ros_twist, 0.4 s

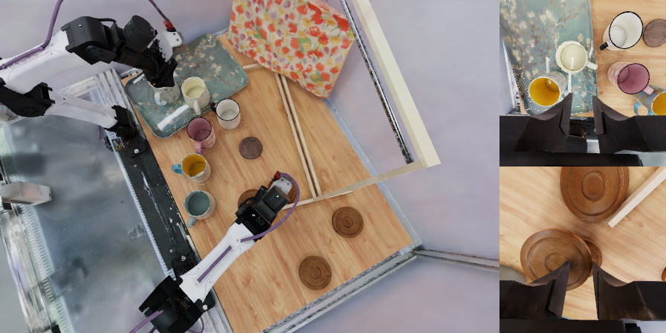R 320 -201 83, 34 18 -92, 49 -87 1, 37. L 243 286 243, 58 1 -81, 1 -100 -1, 35. Camera 253 -221 931, 11 20 -97, 89 -46 0

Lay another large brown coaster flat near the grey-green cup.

right_twist: {linear: {x: -0.033, y: 0.178, z: -0.089}, angular: {x: 0.05, y: 0.01, z: 0.13}}
right_gripper: {position: 0.000}
left_twist: {linear: {x: 0.000, y: 0.000, z: 0.000}, angular: {x: 0.00, y: 0.00, z: 0.00}}
left_gripper: {position: 0.034}
